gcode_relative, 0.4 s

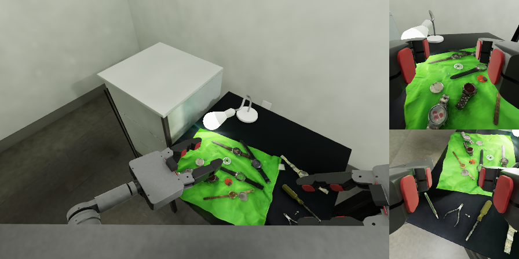R 322 -323 193, 21 69 -69, 95 -32 -3, 106. L 536 -45 136, 57 -78 -24, -81 -59 -2, 106. Base. Camera 136 0 760, 64 1 -77, 1 -100 -1

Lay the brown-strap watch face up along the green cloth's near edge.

T1 G91 G1 X0.0 Y0.0 Z0.0 A0.0 B0.0 C0.0 S105.7
T2 G91 G1 X72.8 Y92.0 Z80.5 A-11.1 B-8.0 C10.9 S105.8
